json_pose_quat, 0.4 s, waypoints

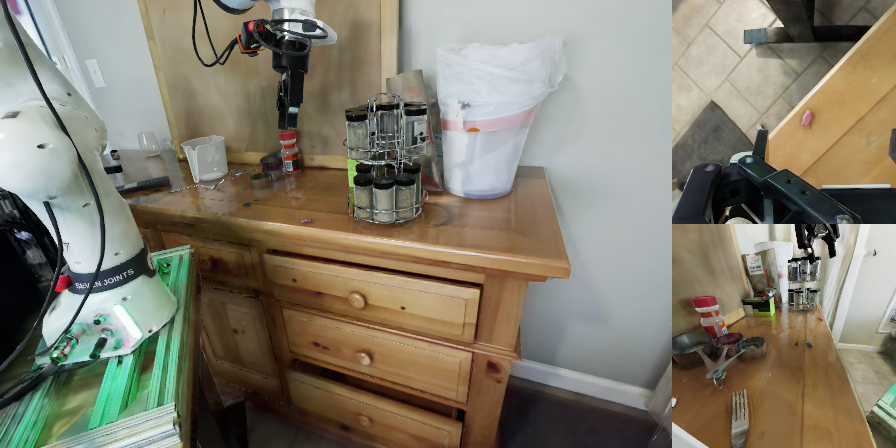R 359 132 208, -25 -19 -95, -2 98 -19, 87. Camera 227 -597 354, 26 85 -46, 94 -33 -9
{"arm": {"position": [0.359, 0.132, 0.208], "rotation": [0.125, 0.000, -0.987, 0.097], "gripper": 0.087}}

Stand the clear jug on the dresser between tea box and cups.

{"arm": {"position": [0.357, 0.289, 0.192], "rotation": [0.068, 0.163, -0.982, 0.062]}}
